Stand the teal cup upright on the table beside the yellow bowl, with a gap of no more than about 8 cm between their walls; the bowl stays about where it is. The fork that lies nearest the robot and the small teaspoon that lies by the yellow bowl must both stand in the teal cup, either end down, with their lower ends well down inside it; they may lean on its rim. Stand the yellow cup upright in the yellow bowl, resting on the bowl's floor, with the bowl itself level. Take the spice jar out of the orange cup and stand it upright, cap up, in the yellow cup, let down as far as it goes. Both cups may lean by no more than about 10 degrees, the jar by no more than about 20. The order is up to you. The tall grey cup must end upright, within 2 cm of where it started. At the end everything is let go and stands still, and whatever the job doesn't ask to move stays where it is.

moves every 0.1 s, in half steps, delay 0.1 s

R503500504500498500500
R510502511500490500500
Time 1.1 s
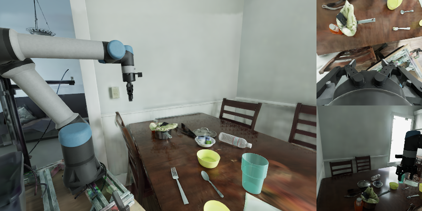C512 R457533444501600500516500401085

R522504524500480500500
R535506539500468500500
R545510555500460500500
R552516567499450502500
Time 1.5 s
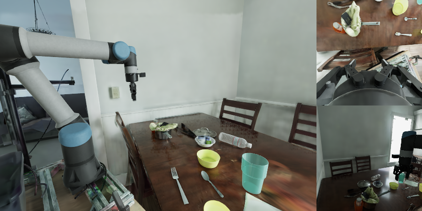C512 R463533450501600500533500406085

R557526579499444502500
R561534590499438502500
R561544598500434500500
R560552607500428500500
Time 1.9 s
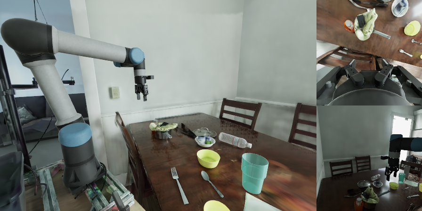C512 R474539466500600500566500425085

R557564612500426500500
R553574615499426502500
R548584617497426501500
R540590615497428501500
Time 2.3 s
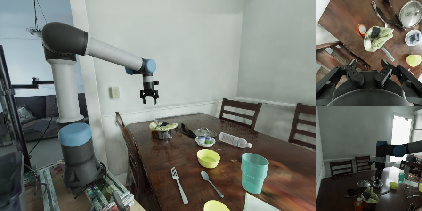C512 R484551487500600500593500463085

R531596611500430500500
R524598603500434500500
R516598595500438500500
R510592585499446502500
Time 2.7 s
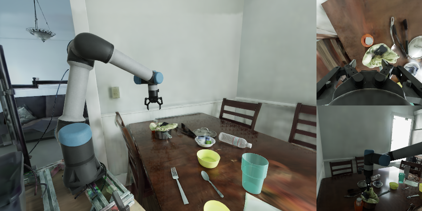C512 R490569507501600501600499506085

R505584571499454502500
R502570556499462502500
R499554539498470499500
R498534523500482500500
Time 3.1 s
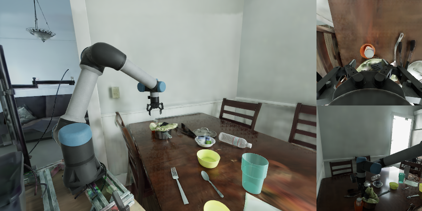C512 R491581518500600500595500531085

R497518510500492500500
R499508502
R498504499
R498504499
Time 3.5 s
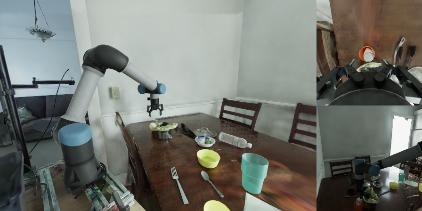C512 R490583520500600501594500535085

R498504499
R498504499
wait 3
R499522502
R498562504
R498578504
R497552501
R498516499
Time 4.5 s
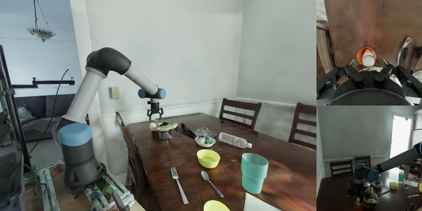C512 R490594520500600501594500535085

hold
hold
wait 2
R500500500500500500460
R500498500500500500460
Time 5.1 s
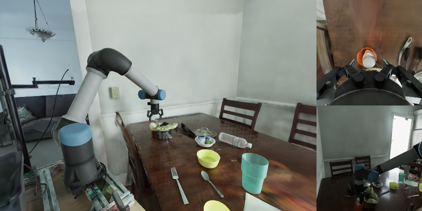C512 R490594520500600500594500535084

R500498500500500500460
R500498500500500500460
R501498503500500500460
R501498503500500500460
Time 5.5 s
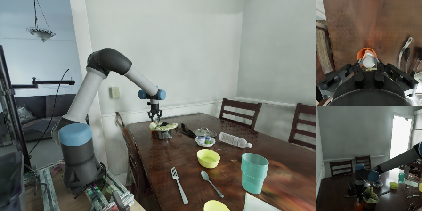C512 R490594520500600500594500535039

R500498500500500500461
R500498500500500500461
R500486500500500500461
R502472501
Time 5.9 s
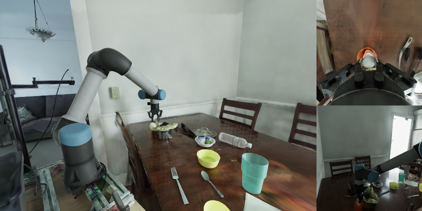C512 R490594520500600500594500535039

R502434501
R502404501
R503376499
R504370497
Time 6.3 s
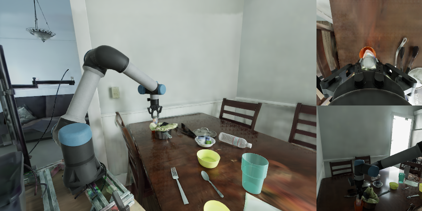C512 R490579520499600500594501535039

R512382470
R518402444501500498462
R519436443501500498462
R513458460500500500462
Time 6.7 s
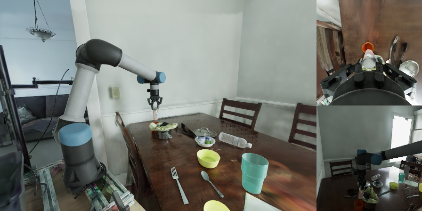C512 R492561513500600500594500535038

R507482481
R503492490
hold
hold
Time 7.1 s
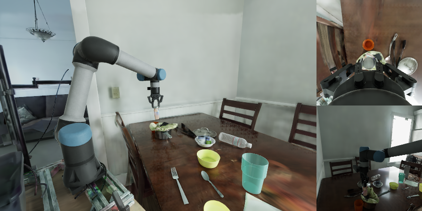C512 R493559510500600500594500535038

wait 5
R510500494
R534502476
R568502446
R604504413
R632506379
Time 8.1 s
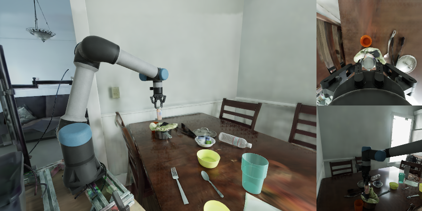C512 R503559502500600500594501535038

R649508348
R656510315
R657510285
R649512257
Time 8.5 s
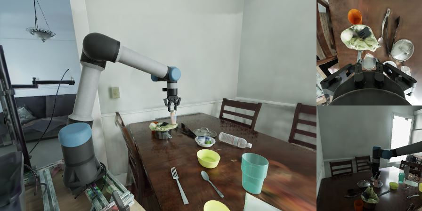C512 R532561470499600500594501535038

R632510233
R608512212
R581512204
R553512201
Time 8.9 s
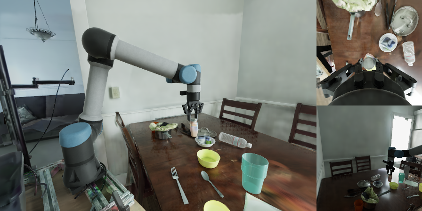C512 R553563418500600500594500535038

R525512205
R497512216
R472512236
R456510261
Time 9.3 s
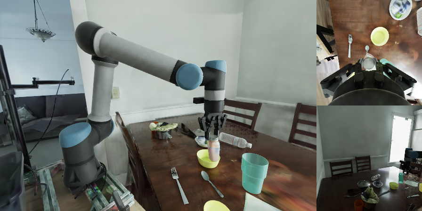C512 R554565366500600500594500535038

R444510289
R441508323
R444506358
R456504399
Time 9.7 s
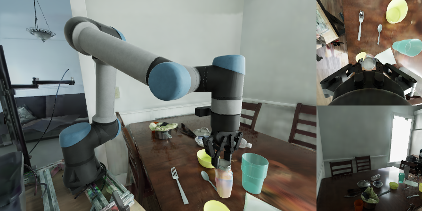C512 R544567331500600500594500535038

R471504440
R487502476
R496500494
hold
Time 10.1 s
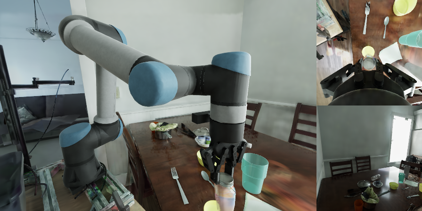C512 R541567323500600500594500535038

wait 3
R497508507508500502490
R493514514513500504490
R493522514515500505490
R495528511511500505490
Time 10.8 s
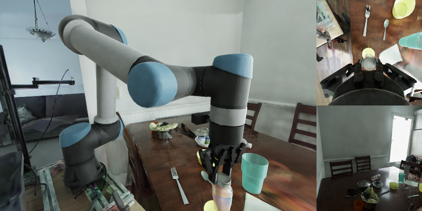C512 R539569325498600506594500535038

R497530507509500504490
R498532504
R500534500
R500536500
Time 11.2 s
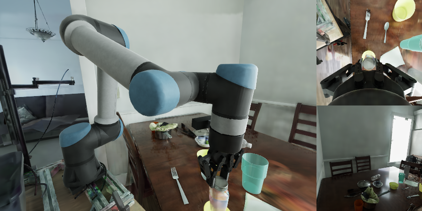C512 R539574326496599510594500535038

R500534500
R500532500
R500530500
R500528500
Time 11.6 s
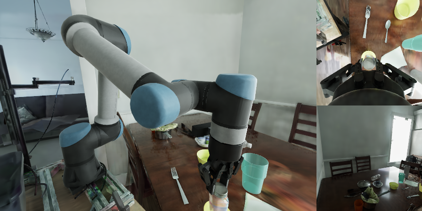C512 R539579326496599510594500535038

R500524500
R500522500
R500520500
R500520500
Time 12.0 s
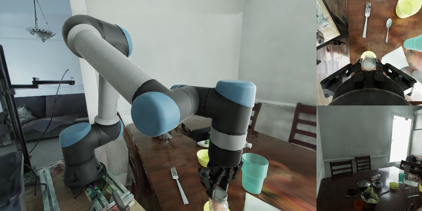C512 R539582326496599510594500535038

R500520500
R499518502
R500516500
R500516500
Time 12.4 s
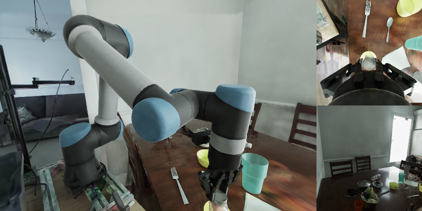C512 R539585326496599510594500535038

R500516500
R499514502
R499512502
R500512500
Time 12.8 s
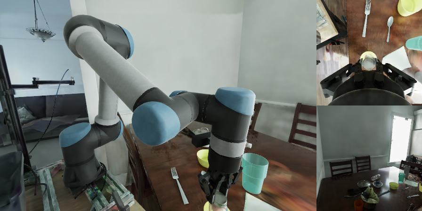C512 R539586326496599510594500535038

R500512500
R500512500
R499512502
R499512502
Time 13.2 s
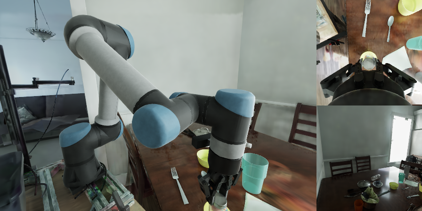C512 R539587326496599510594500535038

R499512502
R500510500
R500512500
R500512500
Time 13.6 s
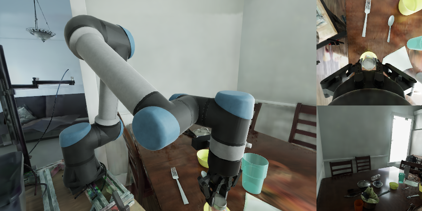C512 R539588326496599510594500535038

R500512500
R500510500
R499508502
R499506502
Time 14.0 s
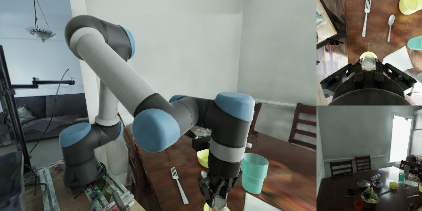C512 R539589326496599510594500535038

R499506502
R500504500
hold
hold
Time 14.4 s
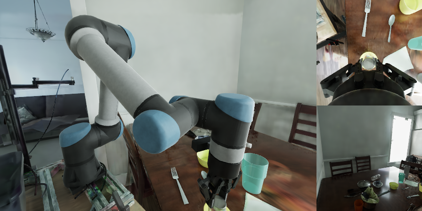C512 R539590326496599510594500535038

hold
R502504501
R502504501
R500504500
R500504500
R500506500
R500504500
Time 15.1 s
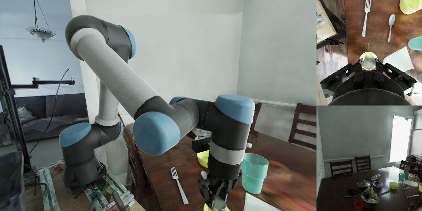C512 R539591326496599510594500535038

R500504500
R500504500
R500504500
R499504502
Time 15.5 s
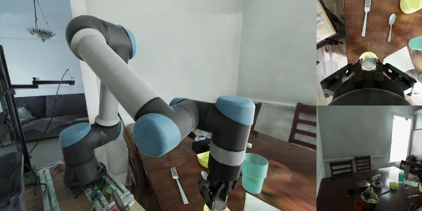C512 R539591326496599510594500535038

R499506502
R499506502
R500506500
R500506500
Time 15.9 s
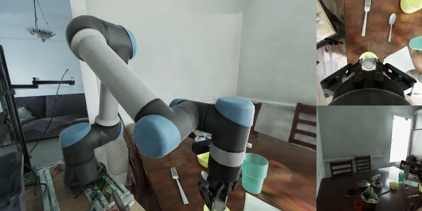C512 R539592326496599510594500535038

R499504502
R499504502
R499504502
hold
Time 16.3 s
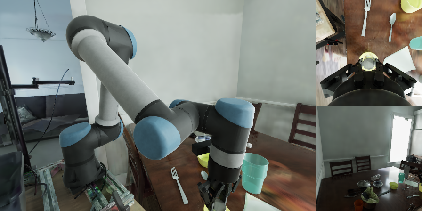C512 R539592326496599510594500535038

R500500500
hold
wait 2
R500500500500500500540
R500500500500500500540
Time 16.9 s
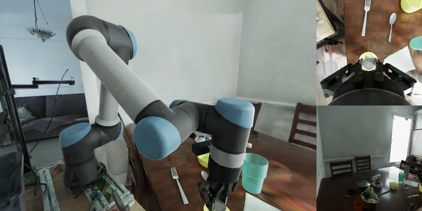C512 R539592326496599510594500535038

R500500500500500500540
R500500500500500500540
R500500500500500500528
R500500500500500500516
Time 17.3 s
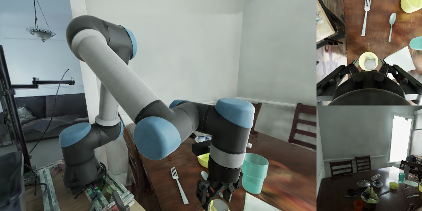C512 R539593326496599510594500535080

hold
hold
hold
R502514496496500498500
R503542490489500495500
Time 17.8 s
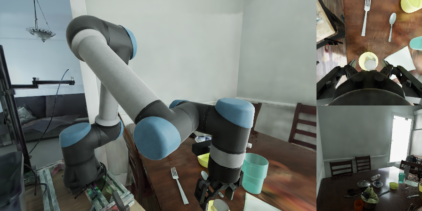C512 R539593326496599510594500535085

R502566487481500493500
R500560491483500494500
R499532497490500497500
R500508500
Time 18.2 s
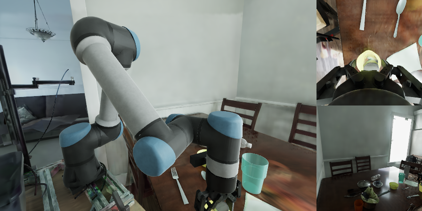C512 R539603324500600500594500535085

hold
hold
hold
R499500502500500500460
R500500500500500500460
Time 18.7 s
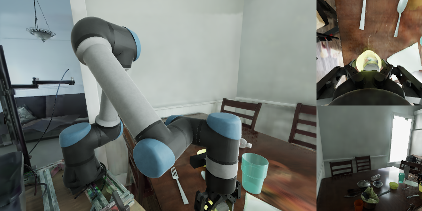C512 R539603324500600500594500535084

R500498500500500500460
R500498500500500500460
R500498500500500500460
R500498500500500500460
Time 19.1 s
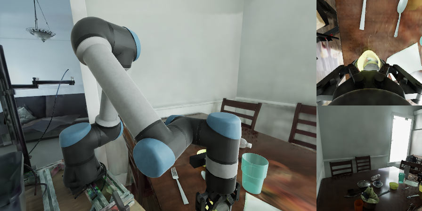C512 R539603324500600500594500535066

R500488500500500500460
R500478500
R507460521500490500490
R515450543501482498490
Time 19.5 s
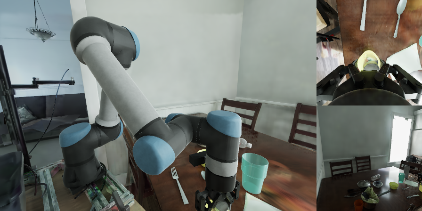C512 R539600325499600500593501536066

R522442560499474497490
R522442560499472497490
R519454547498478499490
R514466531500486500490
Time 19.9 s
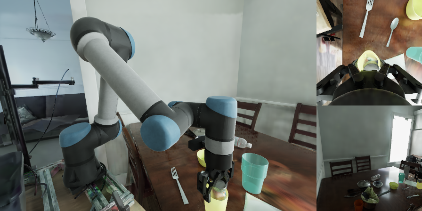C512 R542591336499600500586500551066

R508482511
R505488503
R504492497
R504492497
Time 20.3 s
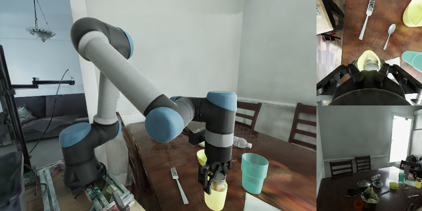C512 R543589338499600501585501552066

R503494499
hold
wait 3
R510498516500496500490
R536496559500486500490
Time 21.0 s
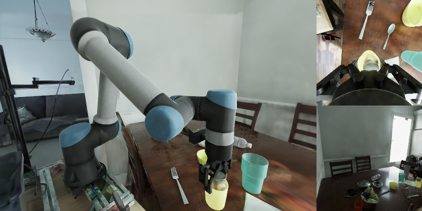C512 R544589338500600500585500553066

R567494623500472500490
R585492683500458500490
R586492726500452500490
R572494746500450500490
